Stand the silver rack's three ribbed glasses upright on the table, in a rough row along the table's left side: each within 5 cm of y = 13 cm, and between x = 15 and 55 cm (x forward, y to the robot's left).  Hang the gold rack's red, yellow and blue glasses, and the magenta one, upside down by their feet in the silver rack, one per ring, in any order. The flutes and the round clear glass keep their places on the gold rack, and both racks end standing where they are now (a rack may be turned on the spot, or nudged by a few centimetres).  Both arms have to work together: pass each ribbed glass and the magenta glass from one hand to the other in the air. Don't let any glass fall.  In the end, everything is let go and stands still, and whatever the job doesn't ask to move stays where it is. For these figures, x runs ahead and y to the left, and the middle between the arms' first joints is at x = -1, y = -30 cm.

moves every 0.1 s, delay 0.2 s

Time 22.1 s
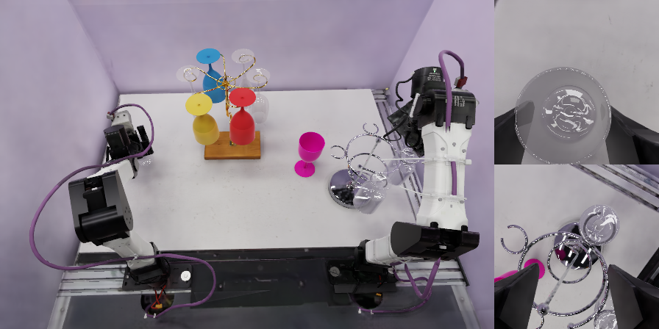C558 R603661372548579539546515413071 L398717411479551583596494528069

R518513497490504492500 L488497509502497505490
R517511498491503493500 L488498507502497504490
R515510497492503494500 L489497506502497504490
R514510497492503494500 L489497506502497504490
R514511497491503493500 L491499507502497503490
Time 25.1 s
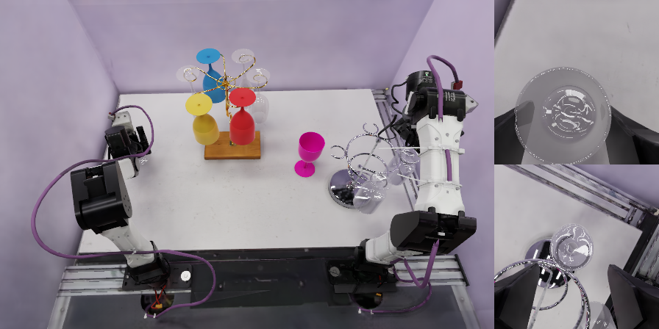C558 R611668370559577524541497409071 L393721415474549583595500530069

R502511507504498502500 L501500500500500500523
R504519506503499503500 L501500500500500500522
R504523504501499502500 L501499500
R503520503 L501500499
R502516504501498501500
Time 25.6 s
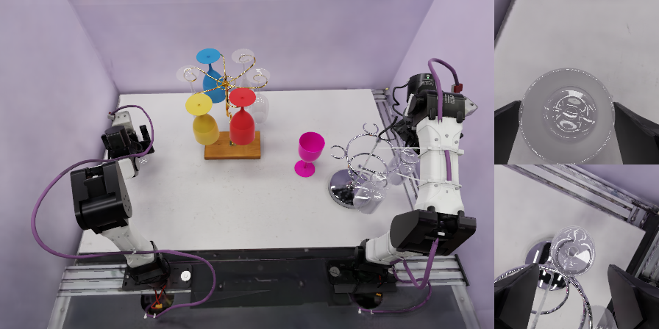C558 R613671371558578524540498408071 L393720415474548583595500530090

R502513503
R502511503
R500509502
R500509502
R501509502
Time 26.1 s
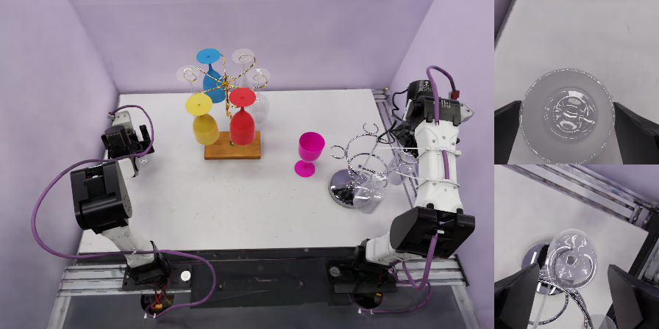C558 R614677372557579522540497408071 L393720415473548583595501530090

R501510501
R501509501
R499505501
R499503501
R498502500
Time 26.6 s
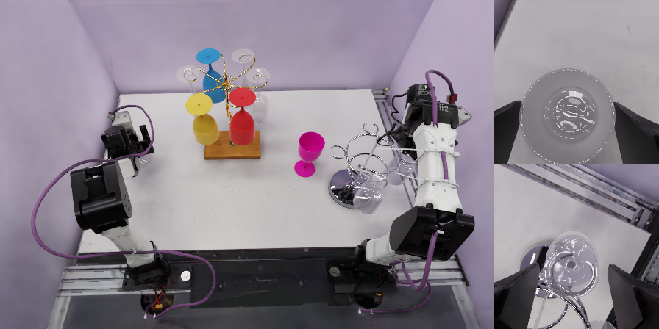C558 R615680372557579523540497408071 L393720415473548583595501530090

R498503500
R498503499
R498502499
hold
hold
